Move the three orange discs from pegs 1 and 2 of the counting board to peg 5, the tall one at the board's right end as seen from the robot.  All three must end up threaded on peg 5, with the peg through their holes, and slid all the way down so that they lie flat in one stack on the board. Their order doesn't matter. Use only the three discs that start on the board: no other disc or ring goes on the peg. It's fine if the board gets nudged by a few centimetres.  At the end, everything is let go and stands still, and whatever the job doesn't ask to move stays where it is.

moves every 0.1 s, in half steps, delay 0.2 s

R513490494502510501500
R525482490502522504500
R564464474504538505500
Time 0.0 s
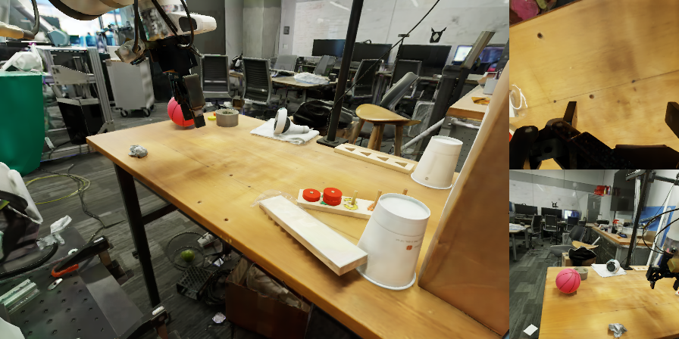C526 R466543382519598500452509587081e401430287

R594448463503548507500
R627444448504558509500
R646446441504566512500
R657462438506572513500
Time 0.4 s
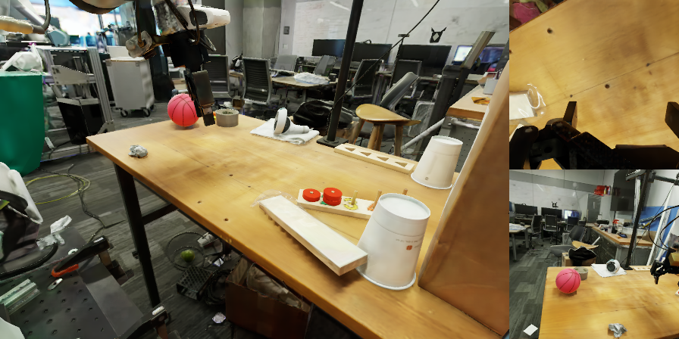C526 R478538377518598499470506595081e403430287

R660478440505576515500
R661500443507578516500
R661516447505578518500
R659538451505576518500
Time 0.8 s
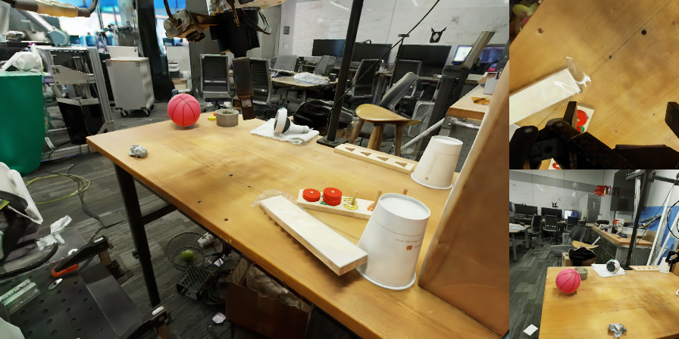C526 R502533366513599498506501600081e410430290

R659552454505576518500
R642572462505570518500
R628586469505566515500
R597590481504558512500
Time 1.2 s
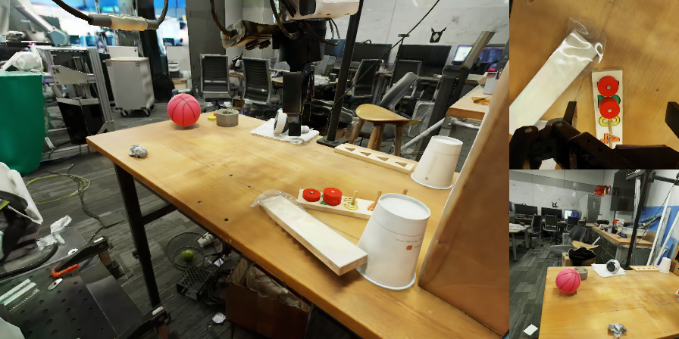C526 R525539356507600498542499591081e425432296

R575588493505550510500
R549568505505534508500
R534550510504522505500
R522524509503512502500
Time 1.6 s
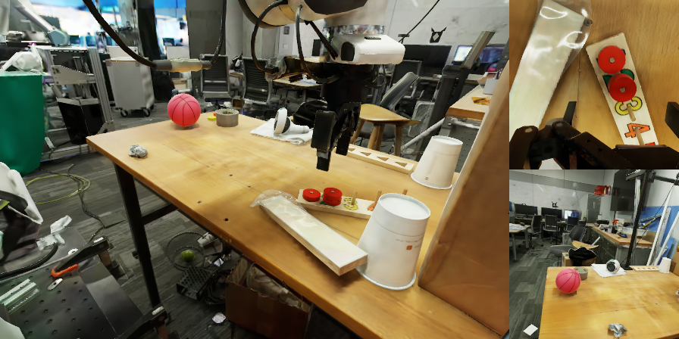C526 R537553351501600498564501577081e439437300

R515506510503508499500
R512496507
R508494505
R508496505
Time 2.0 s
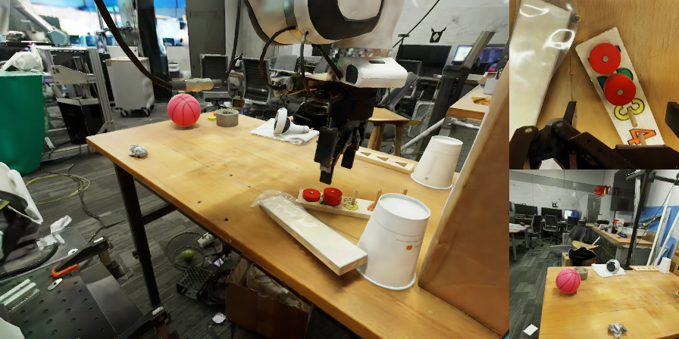C526 R538557352500600499566501575081e443439302

R507496504
R505498503
R503500502
hold
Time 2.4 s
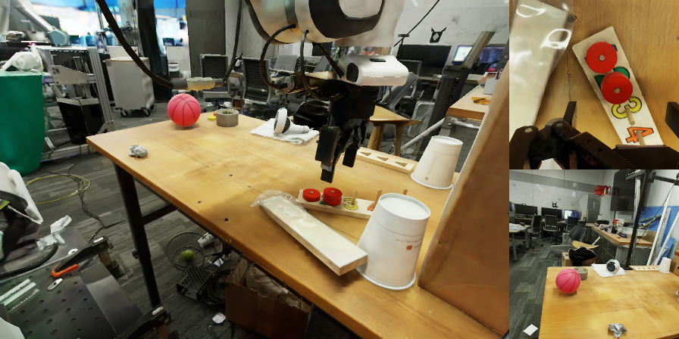C526 R539556353500600499567500574081e443439302

hold
hold
hold
hold
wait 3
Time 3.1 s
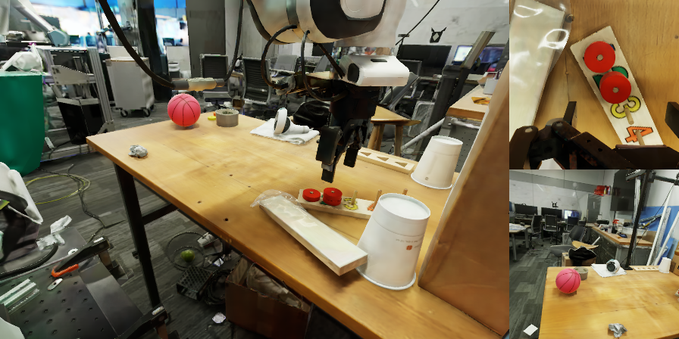C526 R539556353500600500568500573081e443439302

R499508502500500500473
R498518503500500500473
R498530503500500500476
R496538502500500500485
R497540501500500500494
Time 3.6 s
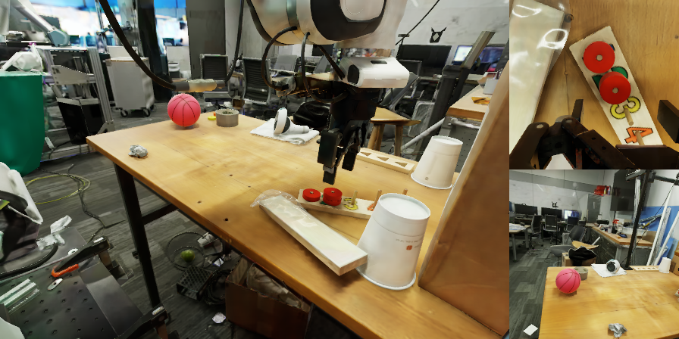C526 R540558353500600500568500573060e444440302

R496538500
R494532498
R492528497
R490522496
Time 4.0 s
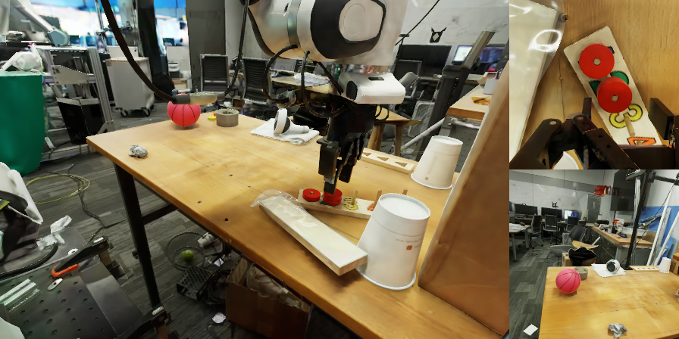C526 R540563353500600500568500573054e447441303

R490518496
R492514495
R490510494
R490506494
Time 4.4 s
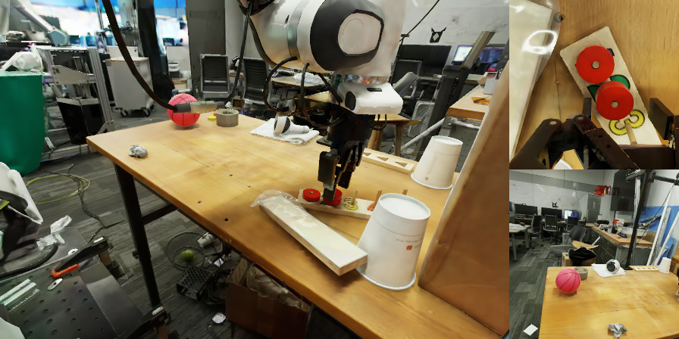C526 R540566354500600500568500573054e448442304

R490504494
R489504495498498499461
R489502495498498499461
R490502494498498499464
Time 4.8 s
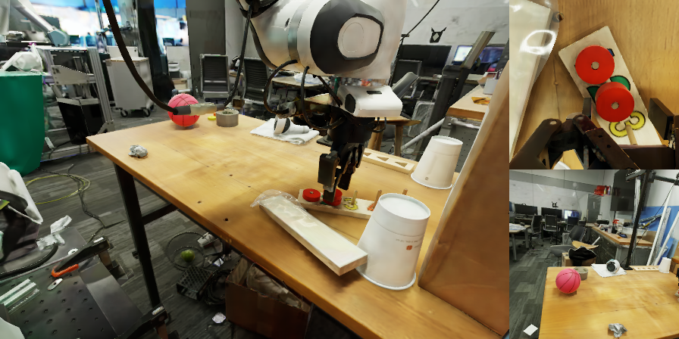C526 R540567354500600500568500573052e448443304

R492500495498500499473
R494496494498500499479
R494494494498500499479
R494488494498500499479
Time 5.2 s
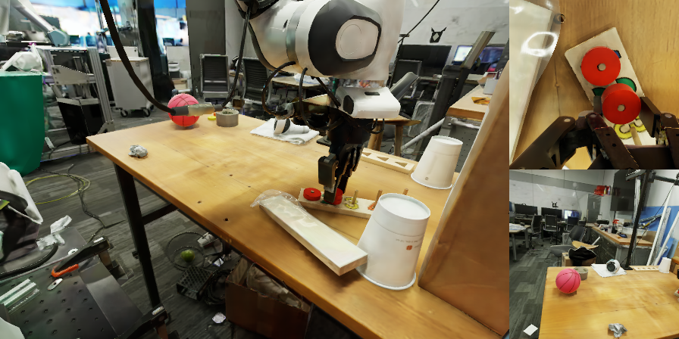C526 R540567354500600500568500573036e448442304

R494482494
R494474494
R494468494
R501442491497512501490
R506418487499524502490
R543412477498540503490
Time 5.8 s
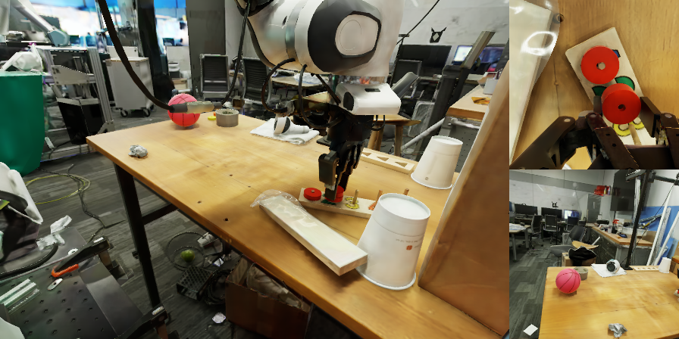C526 R541565354501600501569499573036e447442304

R581416468498550503490
R611444463500556504490
R627474464498556506490
R621504472500544507490
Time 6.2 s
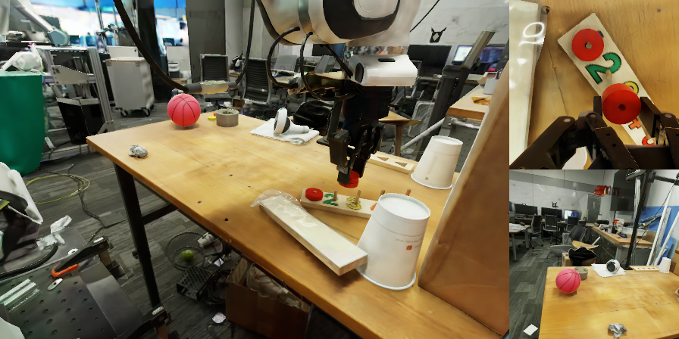C526 R549553349503600500583497556036e447442303

R612524480499532509490
R585530492499520509490
R562526499500510507490
R537514505500506507490
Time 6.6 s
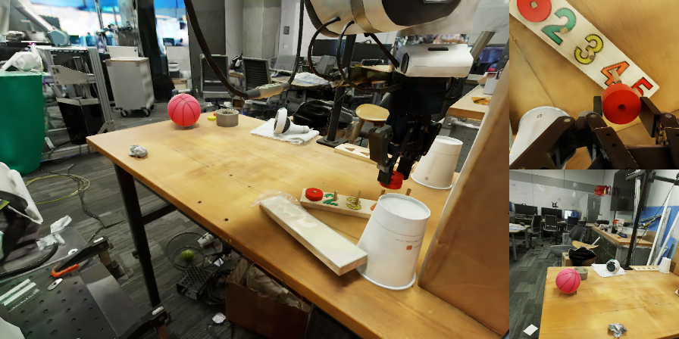C526 R564553344503600499592498539036e454447304

R519502507500502507490
R510496506502502508490
R507492504503502507490
R505494503501502506490
